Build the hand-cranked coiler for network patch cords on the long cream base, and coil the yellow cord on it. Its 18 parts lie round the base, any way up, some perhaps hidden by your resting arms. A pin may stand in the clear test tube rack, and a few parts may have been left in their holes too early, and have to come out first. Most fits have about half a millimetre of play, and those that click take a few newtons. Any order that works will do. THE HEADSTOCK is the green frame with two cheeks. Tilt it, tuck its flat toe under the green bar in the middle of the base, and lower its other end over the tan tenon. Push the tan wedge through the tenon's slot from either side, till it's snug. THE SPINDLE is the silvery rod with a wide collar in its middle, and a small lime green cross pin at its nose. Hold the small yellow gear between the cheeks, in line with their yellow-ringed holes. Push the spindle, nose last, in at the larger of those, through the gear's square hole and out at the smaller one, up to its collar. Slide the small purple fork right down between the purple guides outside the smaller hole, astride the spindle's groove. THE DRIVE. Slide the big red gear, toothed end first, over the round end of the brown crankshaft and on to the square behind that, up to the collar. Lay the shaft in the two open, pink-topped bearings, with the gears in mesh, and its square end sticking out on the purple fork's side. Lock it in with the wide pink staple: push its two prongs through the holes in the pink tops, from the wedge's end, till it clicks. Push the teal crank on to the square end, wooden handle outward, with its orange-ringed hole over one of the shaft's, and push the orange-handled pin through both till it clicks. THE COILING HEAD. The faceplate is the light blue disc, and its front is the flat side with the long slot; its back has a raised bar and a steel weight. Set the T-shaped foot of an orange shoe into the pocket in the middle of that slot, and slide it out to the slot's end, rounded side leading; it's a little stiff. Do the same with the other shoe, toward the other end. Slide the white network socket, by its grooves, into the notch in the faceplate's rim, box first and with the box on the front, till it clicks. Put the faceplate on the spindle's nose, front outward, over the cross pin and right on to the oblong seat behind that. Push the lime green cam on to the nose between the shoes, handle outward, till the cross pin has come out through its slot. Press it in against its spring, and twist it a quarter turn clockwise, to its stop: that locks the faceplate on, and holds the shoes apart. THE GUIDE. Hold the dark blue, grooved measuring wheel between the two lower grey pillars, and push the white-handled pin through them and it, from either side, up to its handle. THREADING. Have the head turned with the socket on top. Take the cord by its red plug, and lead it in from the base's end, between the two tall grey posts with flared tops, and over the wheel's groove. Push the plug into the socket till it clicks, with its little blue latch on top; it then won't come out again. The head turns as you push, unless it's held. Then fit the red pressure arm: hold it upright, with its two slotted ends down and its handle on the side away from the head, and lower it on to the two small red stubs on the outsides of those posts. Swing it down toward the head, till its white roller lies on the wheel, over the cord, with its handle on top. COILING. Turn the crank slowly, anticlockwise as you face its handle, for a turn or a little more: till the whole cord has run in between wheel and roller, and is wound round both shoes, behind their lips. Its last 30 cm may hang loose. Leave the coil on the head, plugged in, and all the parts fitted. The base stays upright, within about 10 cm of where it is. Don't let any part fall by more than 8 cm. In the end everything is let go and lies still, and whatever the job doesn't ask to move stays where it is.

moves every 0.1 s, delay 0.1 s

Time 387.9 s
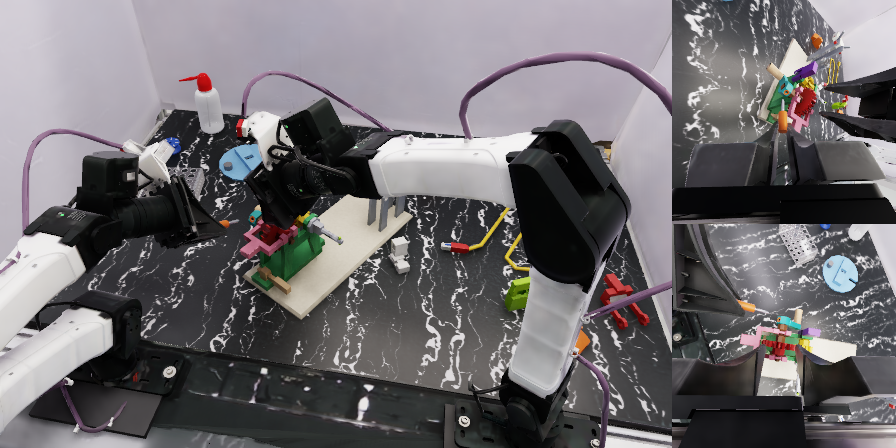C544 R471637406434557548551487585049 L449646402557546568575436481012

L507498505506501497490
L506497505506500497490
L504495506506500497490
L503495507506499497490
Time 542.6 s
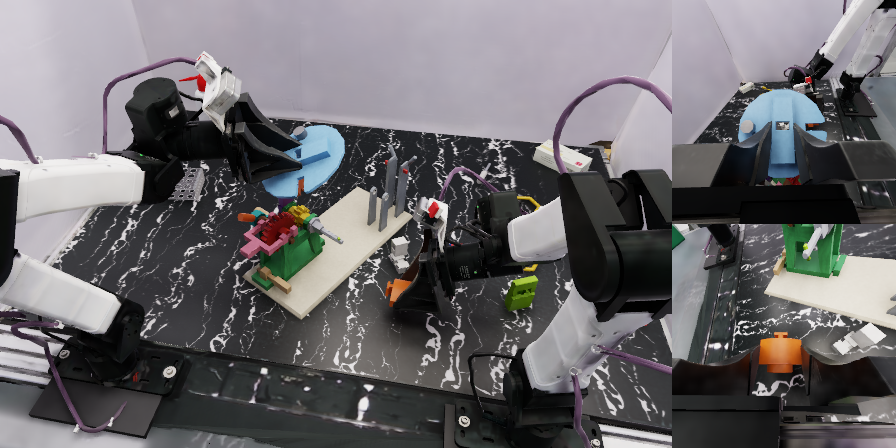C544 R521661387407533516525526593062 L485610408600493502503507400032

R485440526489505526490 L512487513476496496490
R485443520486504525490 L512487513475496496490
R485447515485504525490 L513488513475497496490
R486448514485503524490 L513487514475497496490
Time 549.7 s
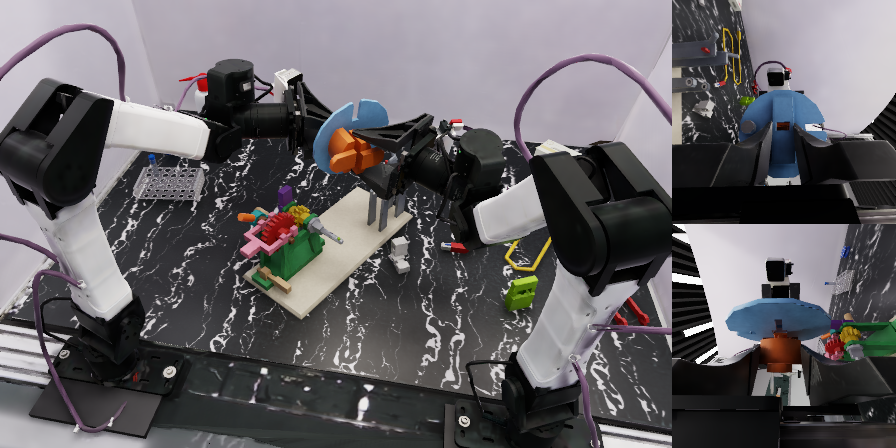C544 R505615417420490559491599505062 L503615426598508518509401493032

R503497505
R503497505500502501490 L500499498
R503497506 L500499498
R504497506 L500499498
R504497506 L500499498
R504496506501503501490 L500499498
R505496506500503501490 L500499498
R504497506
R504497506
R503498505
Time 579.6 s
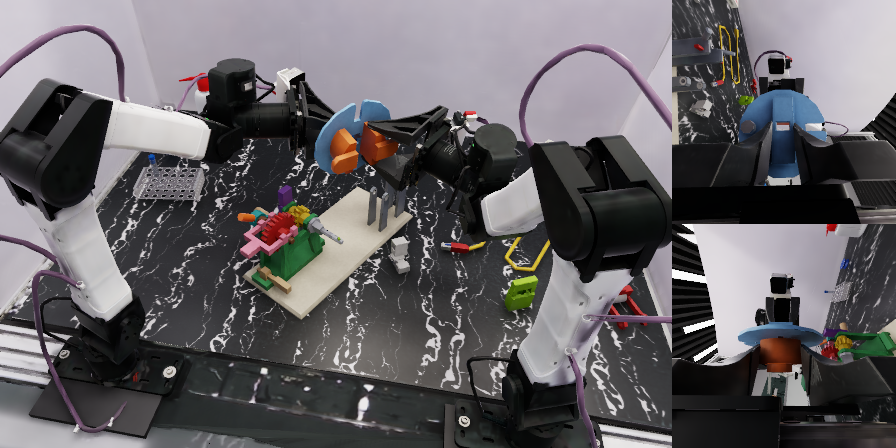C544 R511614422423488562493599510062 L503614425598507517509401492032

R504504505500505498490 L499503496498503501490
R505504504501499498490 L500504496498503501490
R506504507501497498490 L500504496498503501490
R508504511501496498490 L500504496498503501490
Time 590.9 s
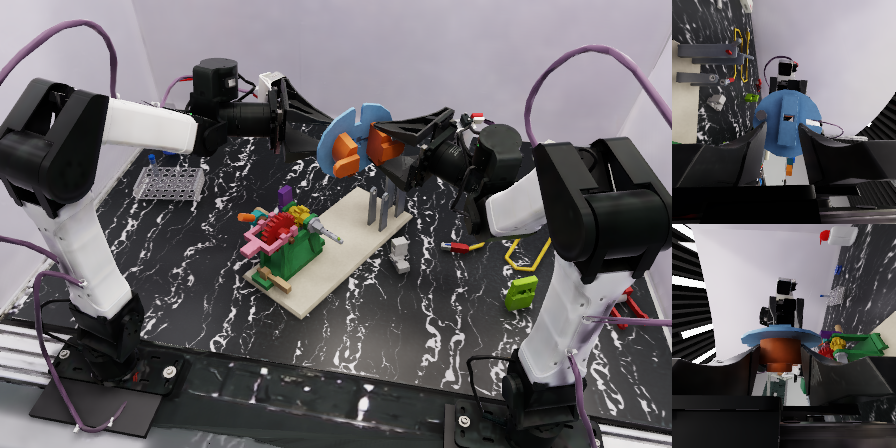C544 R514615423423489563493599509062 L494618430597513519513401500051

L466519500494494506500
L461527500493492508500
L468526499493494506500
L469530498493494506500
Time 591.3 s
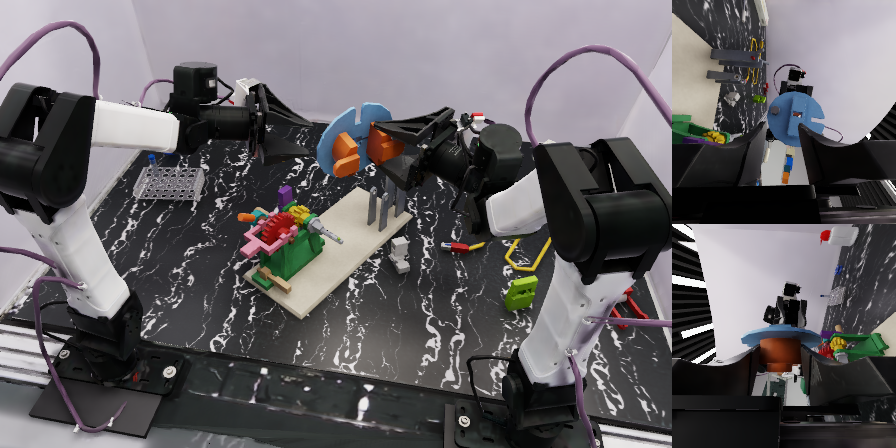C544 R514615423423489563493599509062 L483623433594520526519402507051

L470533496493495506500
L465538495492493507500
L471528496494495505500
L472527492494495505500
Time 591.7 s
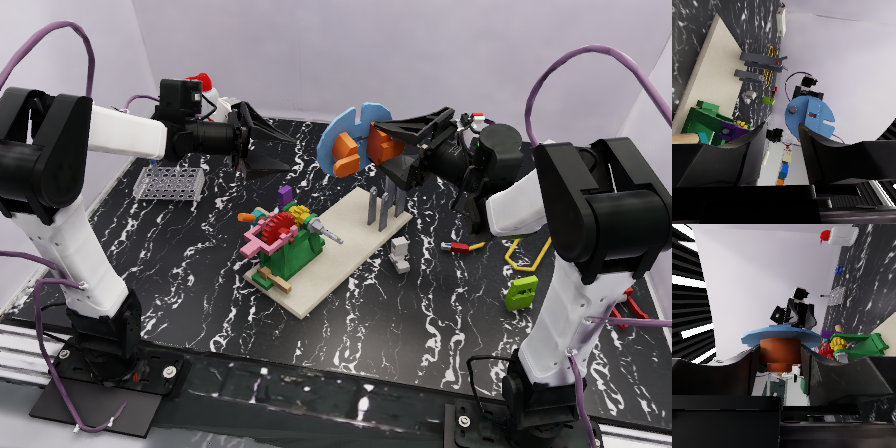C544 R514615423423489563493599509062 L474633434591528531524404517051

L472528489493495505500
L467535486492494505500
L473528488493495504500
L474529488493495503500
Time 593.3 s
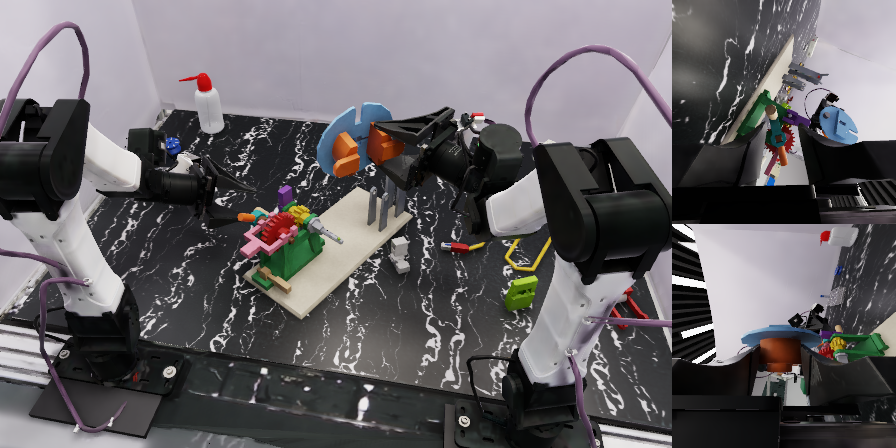C544 R514615423423489563493599509062 L457655428583542537528411536051

L495511496
L495508496
L496507496
L496507495
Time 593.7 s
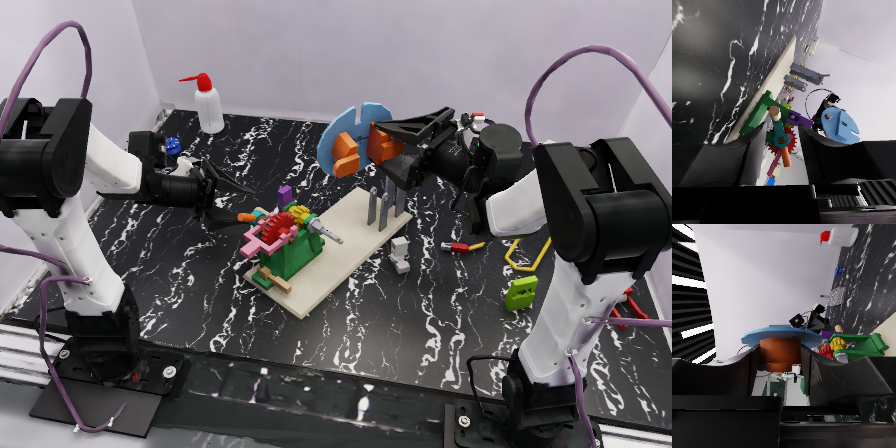C544 R514615423423489563493599509062 L457656428583542537529411536051

L496507495
L497506496
L498503497
hold
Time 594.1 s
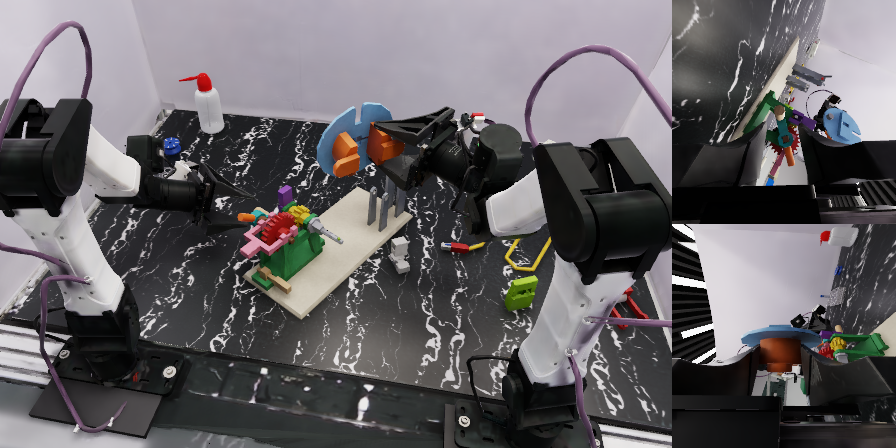C544 R514615423423489563493599509062 L456658427582542538528412537051

hold
L501499499
hold
hold
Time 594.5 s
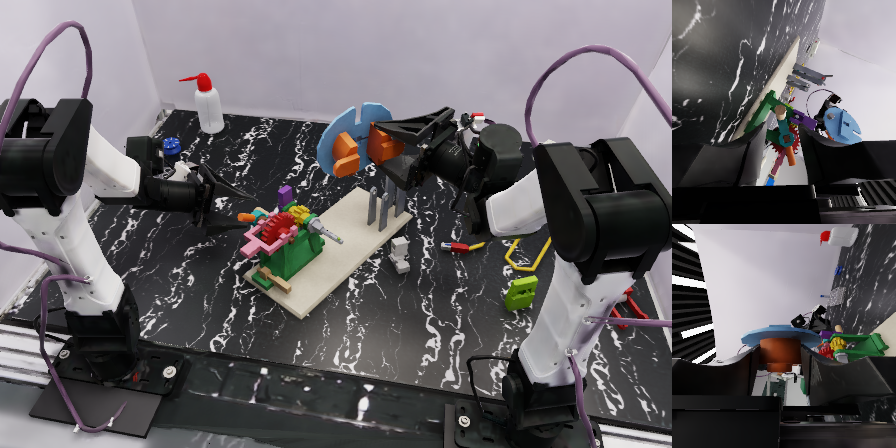C544 R514615423423489563493599509062 L456658427583542538528411536051

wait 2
L504502497497503500500
L507504495495506500500
L510504496495508500500
L511502499496508500500
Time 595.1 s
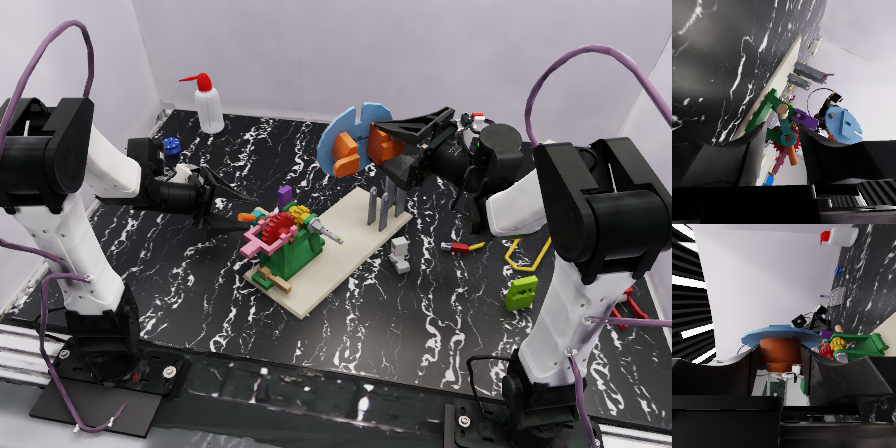C544 R514615423423489563493599509062 L456660426584542535529412538051

L515499504499508500500
L516498507500507500500
L515498507500506500500
L513498506500504500500
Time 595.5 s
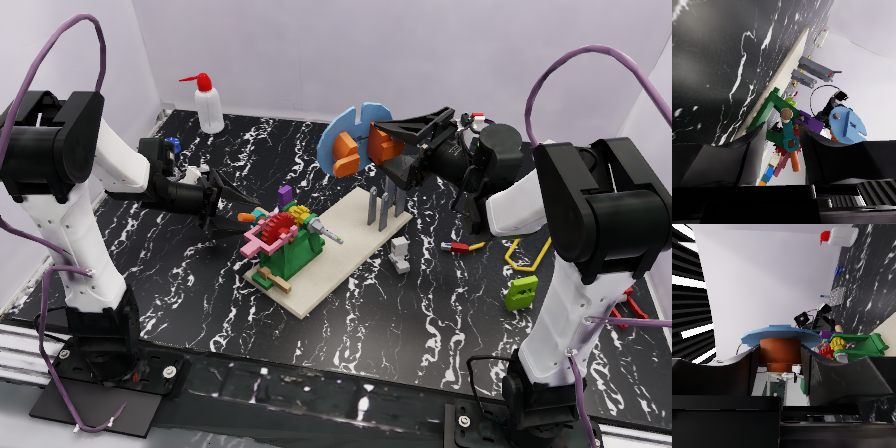C544 R514615423423489563493599509062 L460662426586543528531413539051

L512498505
L512499505
L512499506500502500500
L512500507
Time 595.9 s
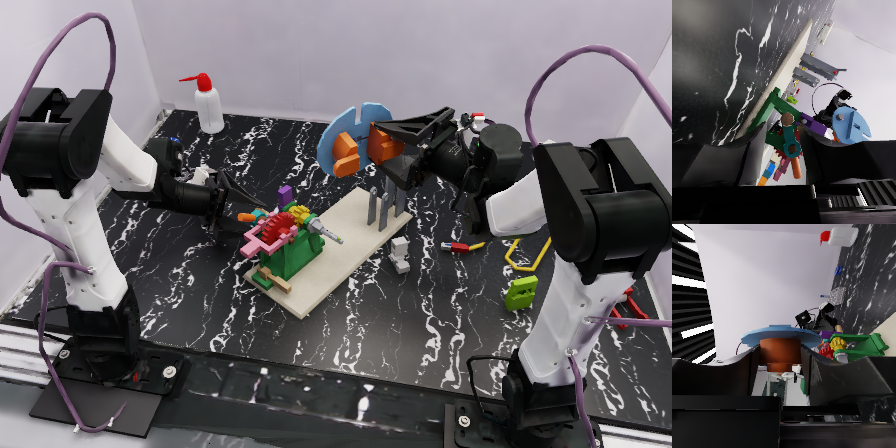C544 R514615423423489563493599509062 L462663425587543525532413538051

L510499507
L508496508
L505495509
L504495509
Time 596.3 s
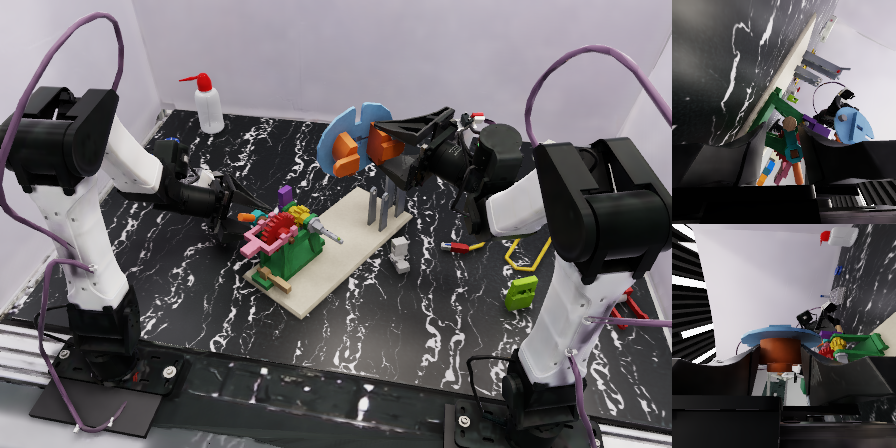C544 R514615423423489563493599509062 L464664425587543523532414539051

L503495509
L503495508
L503496508
L502499505
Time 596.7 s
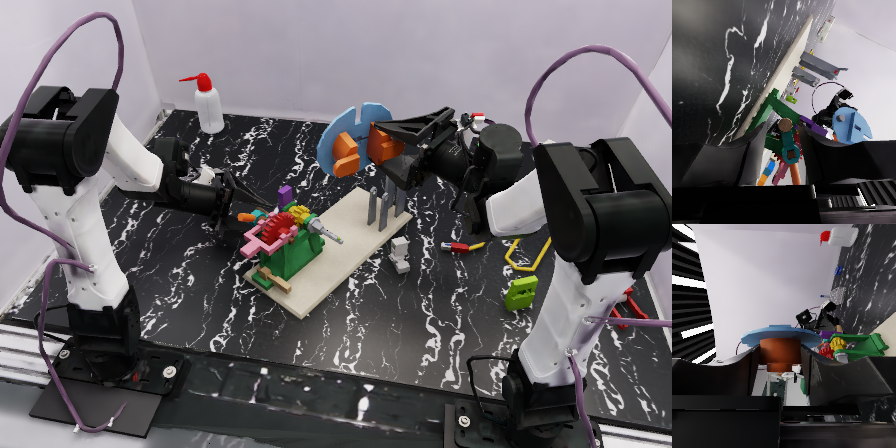C544 R514615423423489563493599509062 L464662426587542524532413538051

L501501503
L500502501
hold
hold
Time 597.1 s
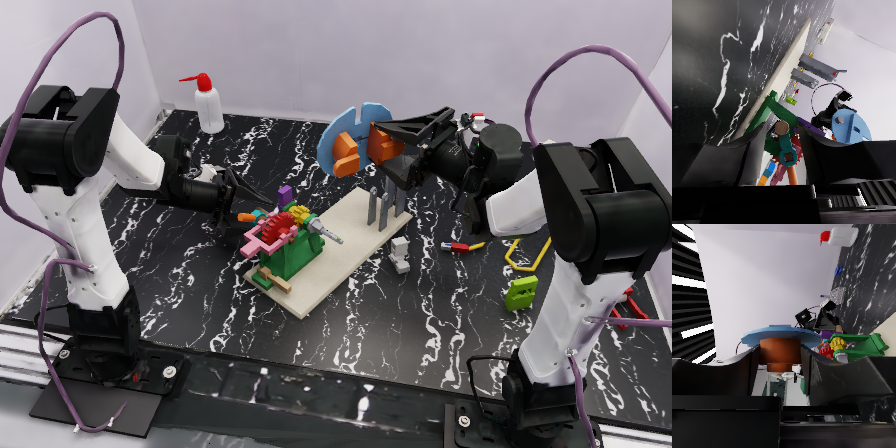C544 R514615423423489563493599509062 L465662427587543525532413538051

hold
hold
L500500500500500499460
L500500500500500499460
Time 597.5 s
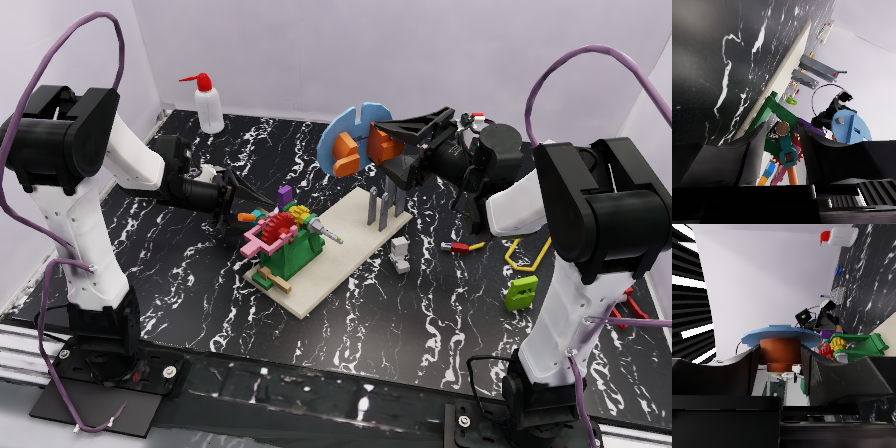C544 R514615423423489563493599509062 L465663427587544525533414538045

L500499500500500499460
L500499499500500500482
L500499499501500500482
L500499499501500500482
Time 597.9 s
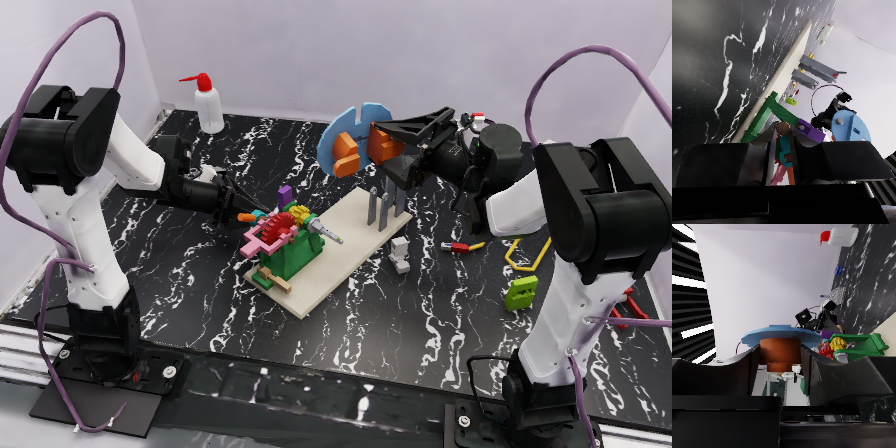C544 R514615423423489563493599509062 L465663427587543525532414539018

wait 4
R499496497498499494490 L497502498
R498492494497498488490 L495504496
R498492486502497482490 L493507494
R497492480509494478490 L493509491
R498506478512493476490 L491510489
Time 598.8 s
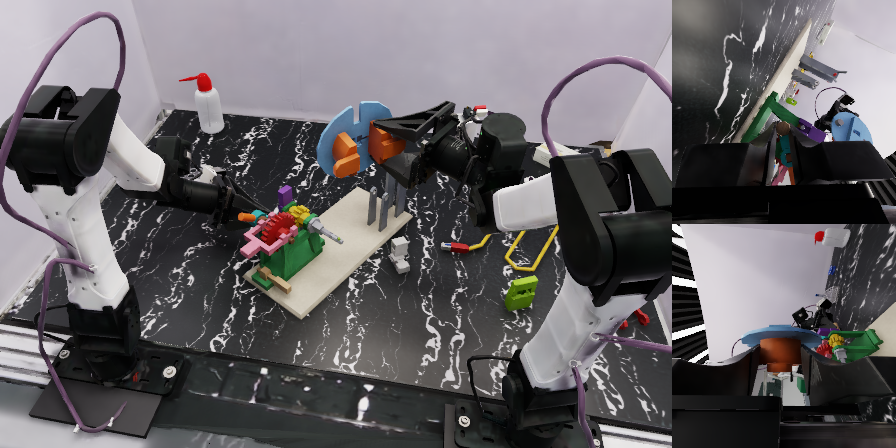C544 R514611420422495563504599512062 L464663427587543525532413538018

R499520478511493474490 L490509489
R499528477510492474490 L492507491
R499531474511491474490 L494505493
R501533470512489475490 L496503495
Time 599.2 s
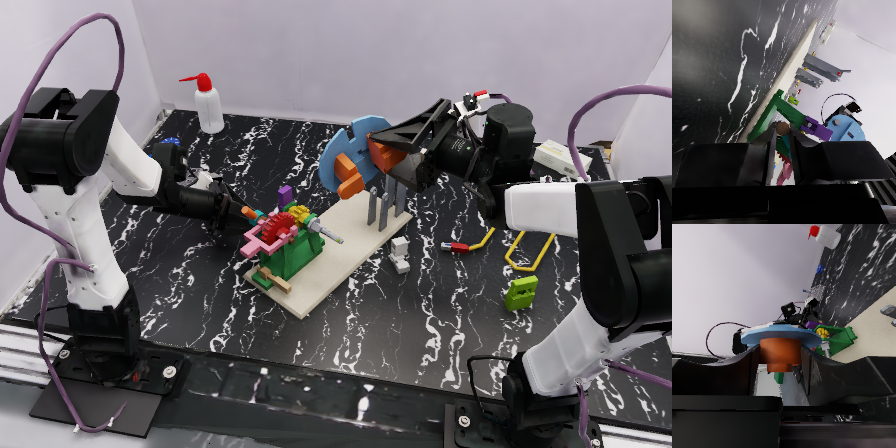C544 R514614415420504560523594523062 L463665425586544525532414539018

R503537468512488476490 L496503496
R503542467512487477490 L496503495
R501543467513486477490 L496503495
R501548471514487480490 L496503496
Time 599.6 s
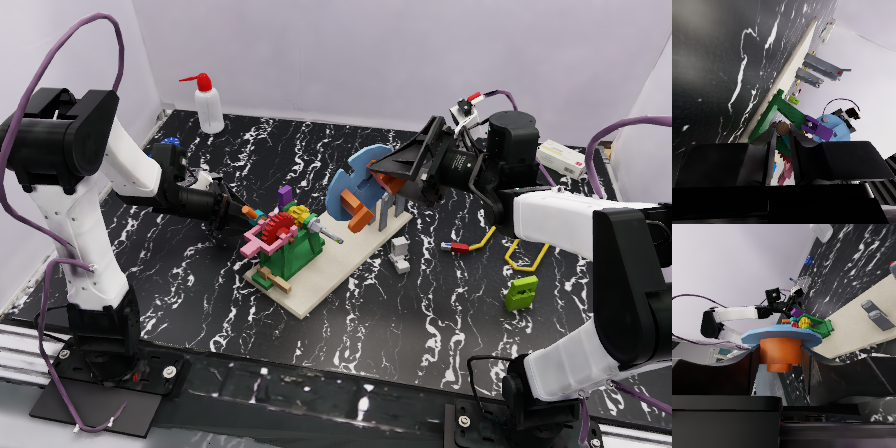C544 R515621407418514555540583539062 L463665425587543525532413538018

R501550476514488483490 L498501497
R501541482510490488490 L499500499
R496534488508492492490
R492525494507493496490
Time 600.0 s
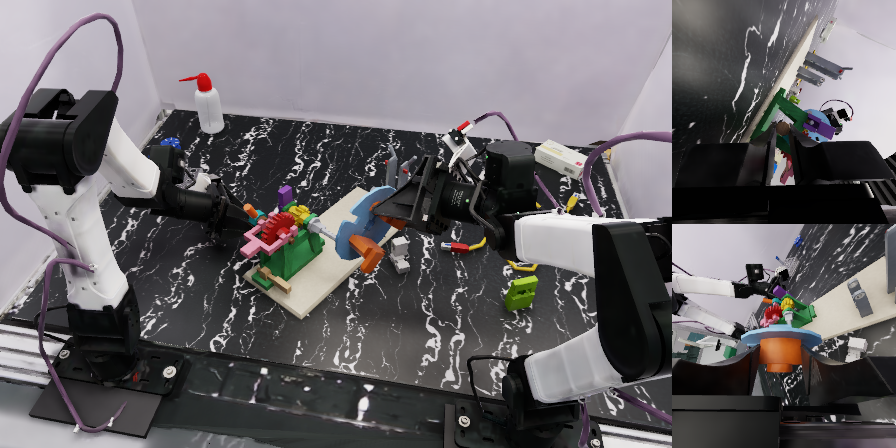C544 R517634401418522552550572549062 L462666424587543525533413537018

R490524496505494498490
R489524495502495498490
R490517496501496499490
R490513497500496499490
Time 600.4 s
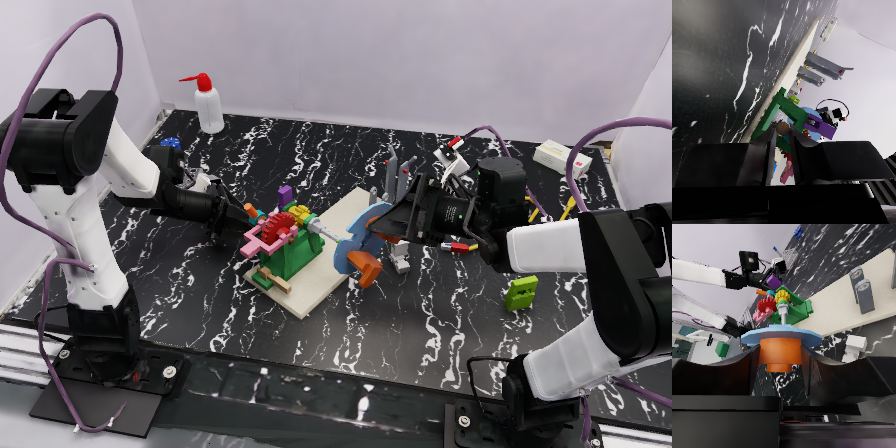C544 R515641400417522550550569553062 L462666424587543525533413538018

R491512497499496500490
R491514496498496500490
R491514495497496500490
R491514494496496500490
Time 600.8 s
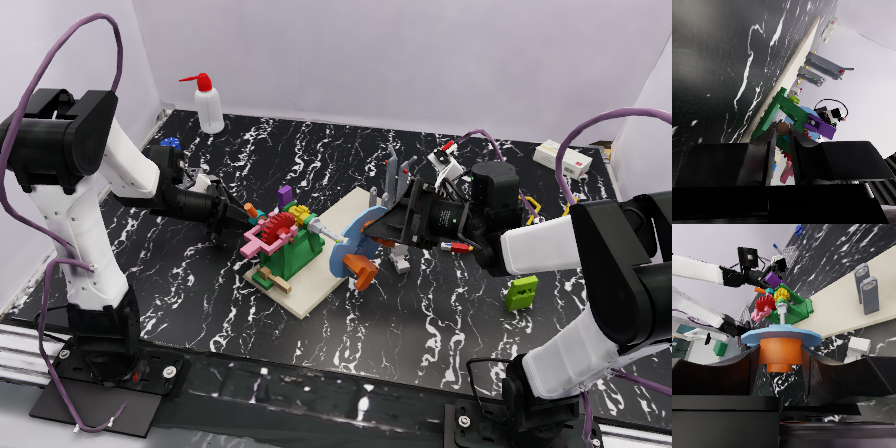C544 R513644400416522549550568554062 L462666424587543525533413538018

R492513494496497500490
R494511495497497500490
R495509495497497500490
R496507495497497500490
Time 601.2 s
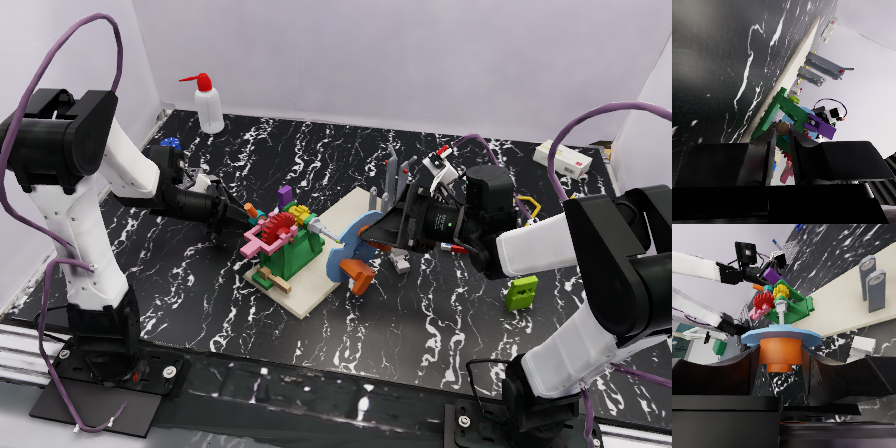C544 R512645399416523549550568553062 L462666424587543525533413538018

R496507495497497500490
R496507495497497500490
R496507495497497500490
R496506495497497500490
R497504496
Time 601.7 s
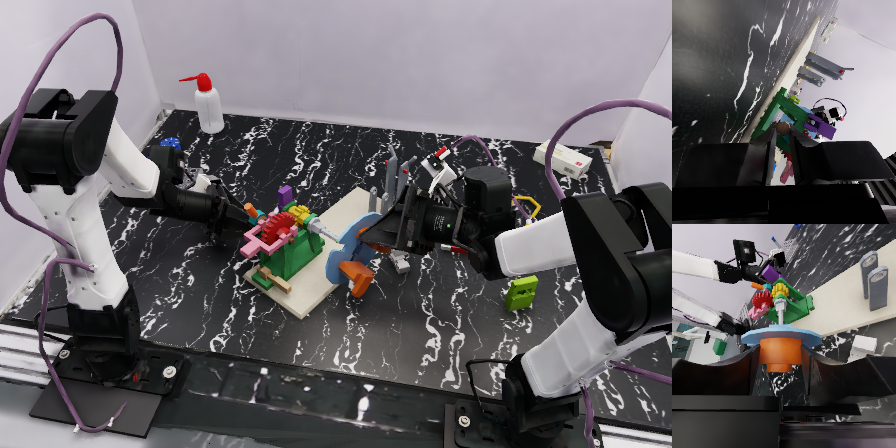C544 R511646399416524548550569553062 L462666424587543525533413538018

R498501496
R499500497
R499500497
R499500498
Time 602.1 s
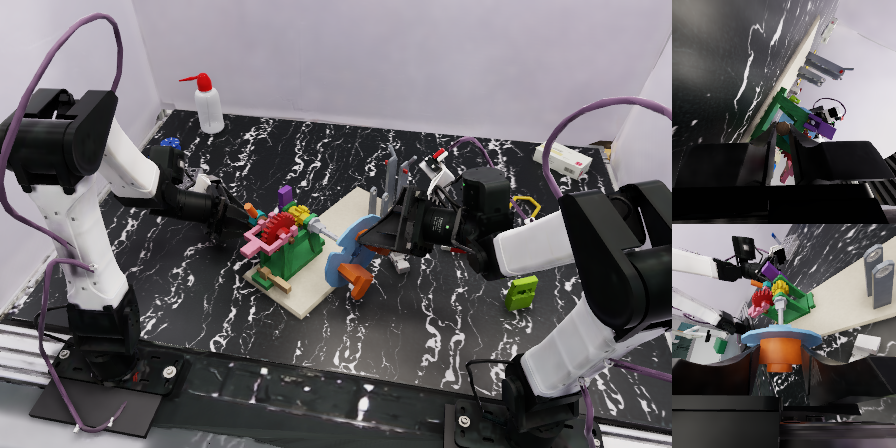C544 R511647399415524547549569553062 L462666424587544525533414538018

hold
hold
hold
hold
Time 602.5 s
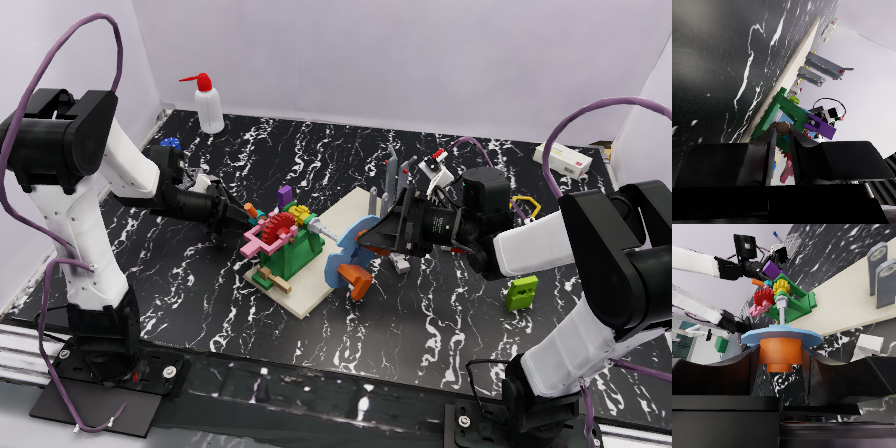C544 R511647398415524546548570553062 L462666424587544525533414538018

hold
L500500500500500500531
L500500500500500500531
L500500500500500500528
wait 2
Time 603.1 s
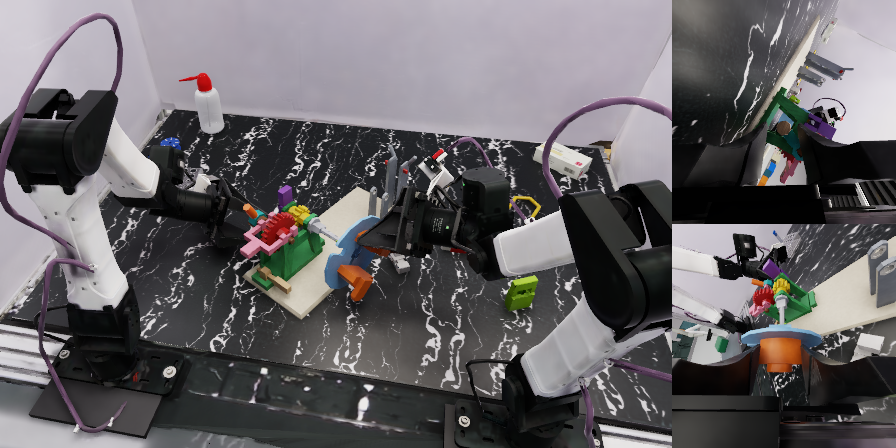C544 R511647398415525546548570553062 L462666424587543525533414538048

hold
R500501501502501498490
R500502501503501495490
R500501502505501494490
R501499504507501493490
R501494506509501493490
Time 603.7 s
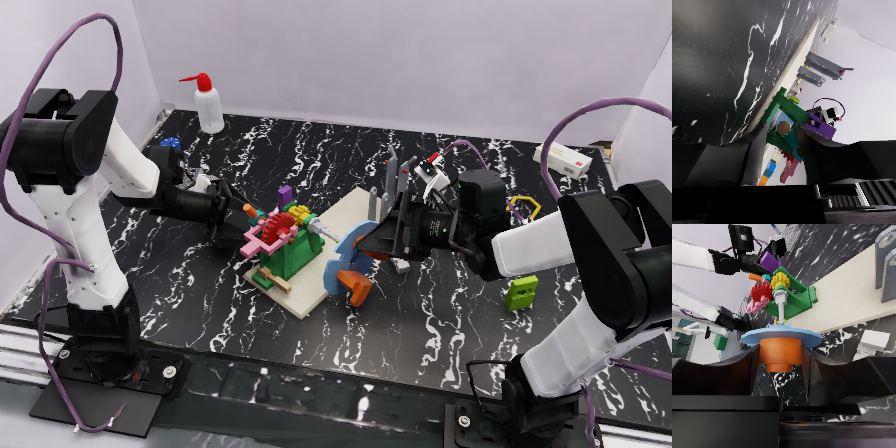C544 R510649397415528544550569553062 L462666424587543525533414538048

R500491507511501493490
R499488509512501493490
R499486510513502493490
R500485512513502493490
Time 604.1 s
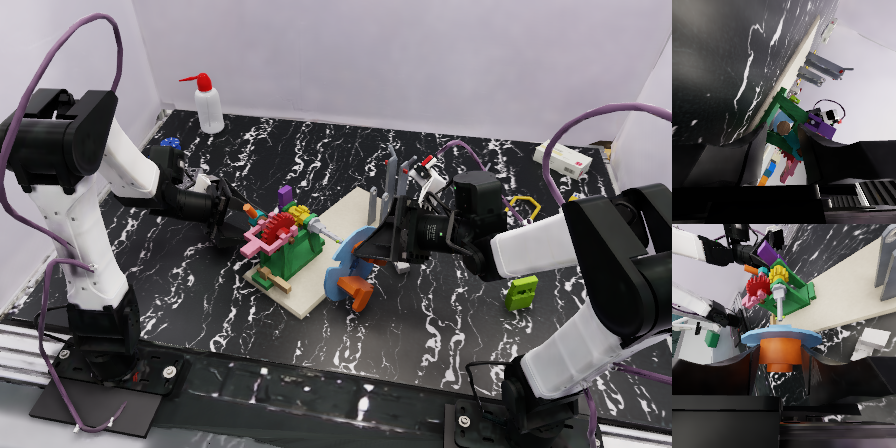C544 R509650396416531544553563556062 L462666424587543525533414538048

R500485511513502494490
R500485512512502494490
R500486511512501494490
R499485511513501493490
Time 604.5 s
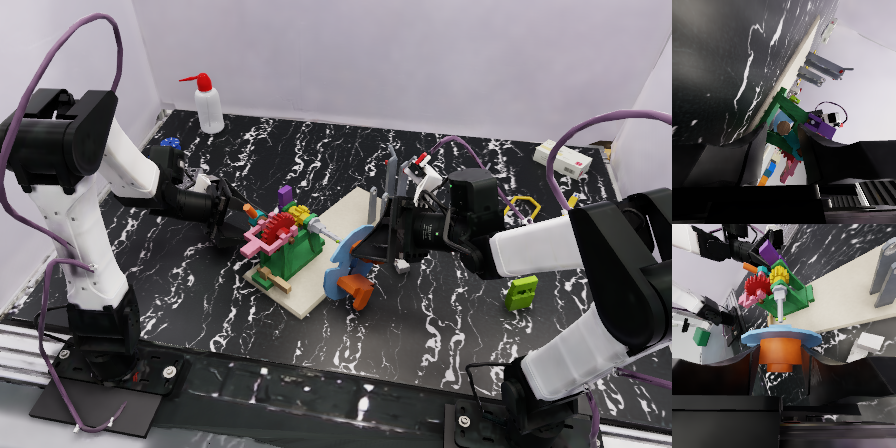C544 R509650396417534545556557560062 L462666424587543525533414538048

R499484511513501493490
R499484511513501493490
R500483512513502494490
R499483512513502495490
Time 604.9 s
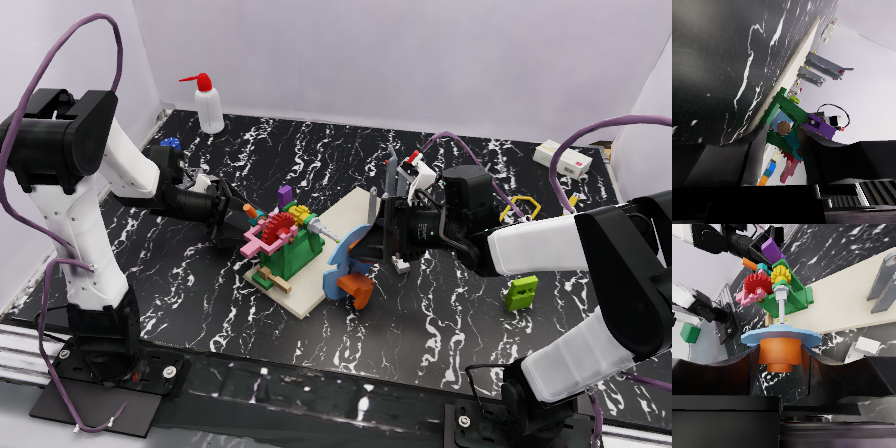C544 R508649396418535546558551564062 L462666424587543525533414538048

R498481511513501495490
R499481511512501497490
R500481511511501498490
R501482511509502499490
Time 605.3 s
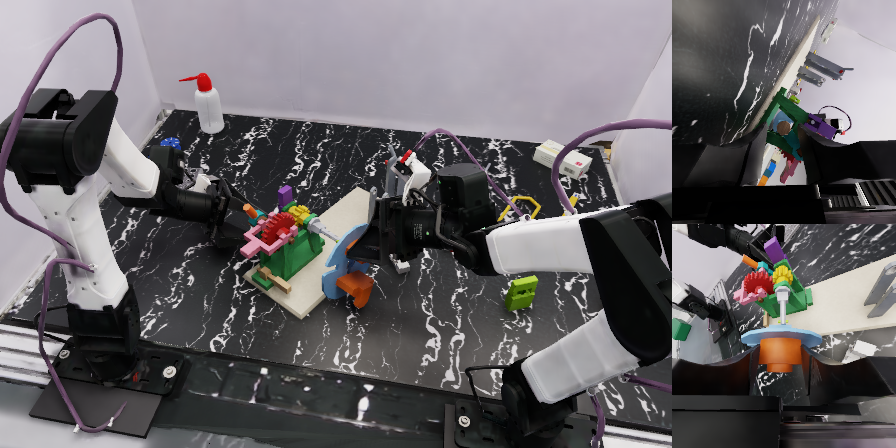C544 R507649396419537546559545567062 L462666424587543525533414538048

R501483511508502499490
R501483511508502500490
R500482511508502500490
R500483510508502501490
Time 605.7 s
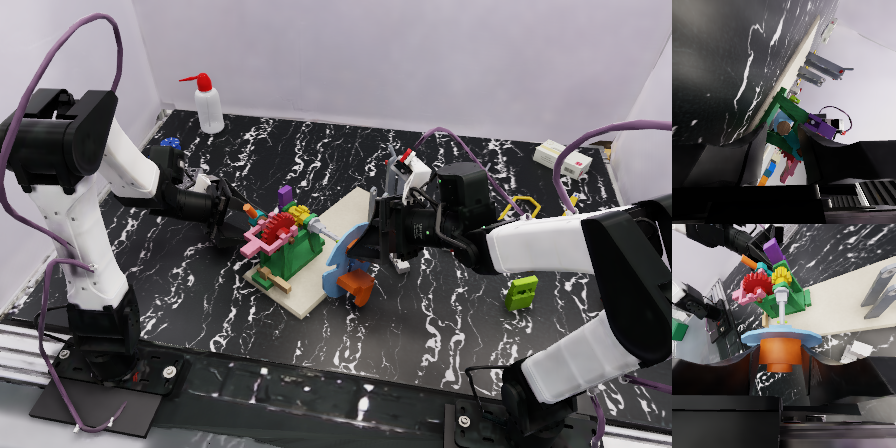C544 R507648396420537547560544567062 L462666424587543525533414538048

R500488507506501500490
R500495504503501500490
R500498502
hold
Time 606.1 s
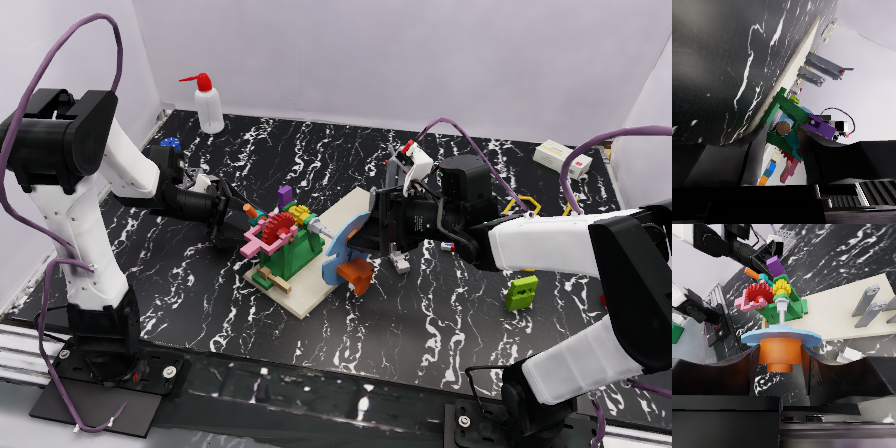C544 R507645398421534550561540569062 L462666424587543525533414538048

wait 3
R499499502
R499499504
R498498505
R496499505
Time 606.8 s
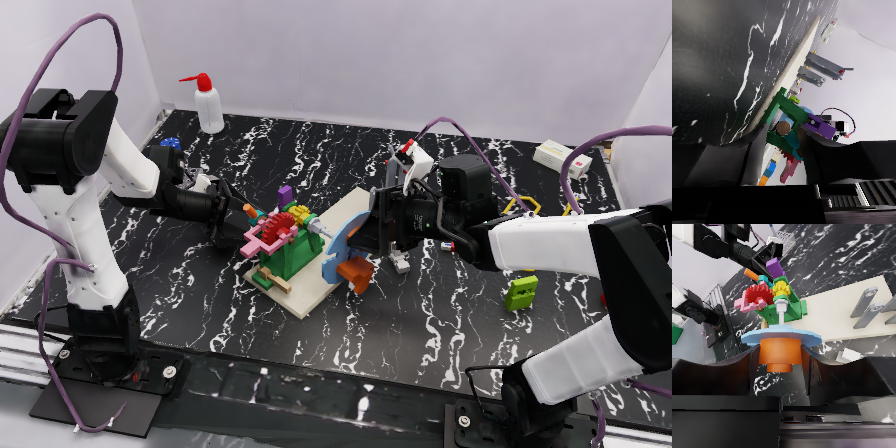C544 R507644399421533551561540569062 L462666424587543525533414538048

R496499504500499501490
R496501503
R499503504498500502490
R502504506496501502490
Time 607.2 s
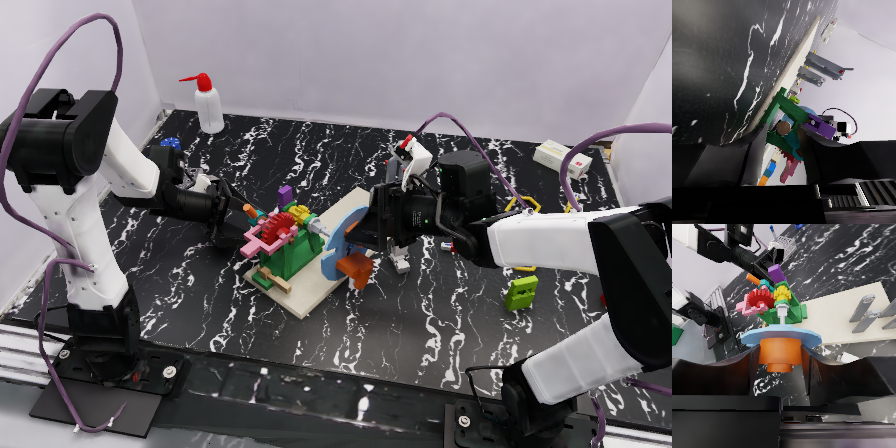C544 R507643400420532551560539570062 L462666424587543525533414538048

R499502502501500499490
R495498498506499496490
R498499501500500501490
R504500506494501506490
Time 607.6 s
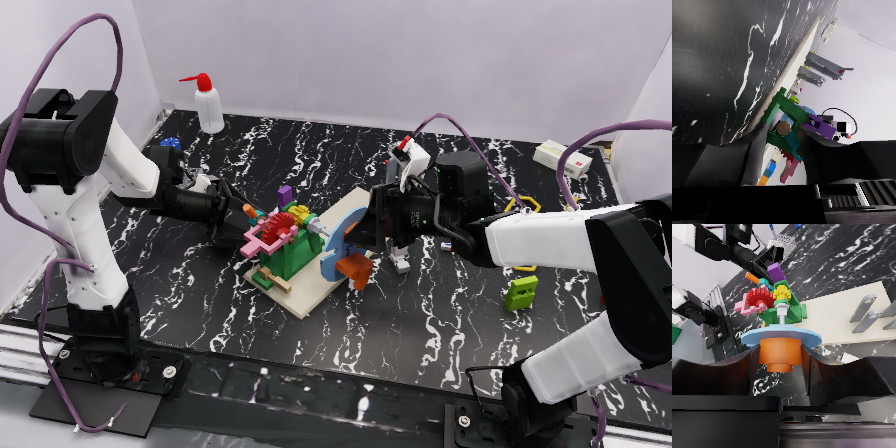C544 R506644400420533550560538570062 L462666424587543525533414538048

R506502507497502502490
R502503504502502497490
R497501500502500498490
R497499499499499502490
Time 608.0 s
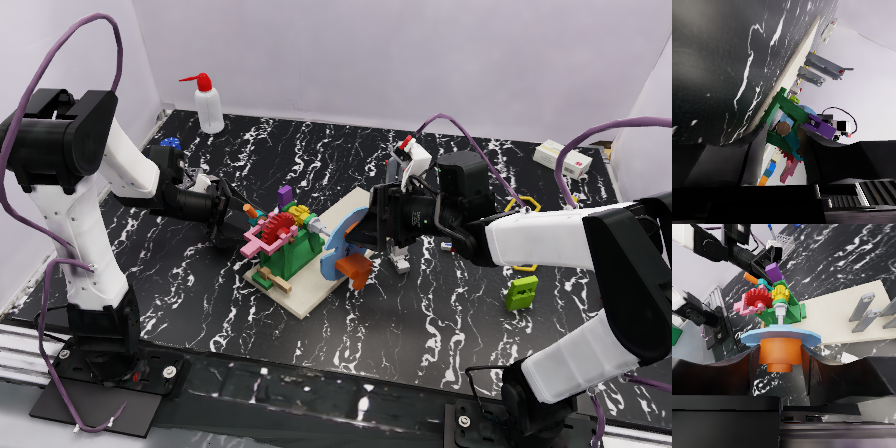C544 R506644400421533551561538570062 L462666424587543525533414538048

R501499501497500503490
R504500504496501504490
R500498499500500500490
R497496497505499497490
